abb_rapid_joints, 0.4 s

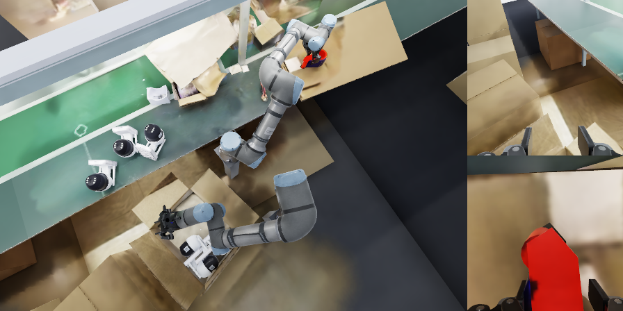R joints -250 -138 -51 -82 90 221, -797 -420 142, 1 0 -100, -36 -93 0, 62. L joints -116 -101 -115 2 93 6, 558 -129 305, 77 -32 -56, -46 -88 -12, 49. Camera 242 56 1419, -16 -21 -96, -78 62 0
T_ROB_R: MoveAbsJ [-250.5,-137.6,-50.7,-82.1,90.2,220.7], vmax, fine, tool0;
T_ROB_R: g_MoveTo 62.0;
T_ROB_L: MoveAbsJ [-115.9,-100.7,-114.6,1.7,92.8,6.5], vmax, fine, tool0;
T_ROB_L: g_MoveTo 48.7;

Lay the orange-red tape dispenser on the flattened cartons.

T_ROB_R: MoveAbsJ [-250.4,-138.0,-51.6,-80.7,90.2,220.7], vmax, fine, tool0;
T_ROB_R: g_MoveTo 21.4;
T_ROB_L: g_MoveTo 48.6;
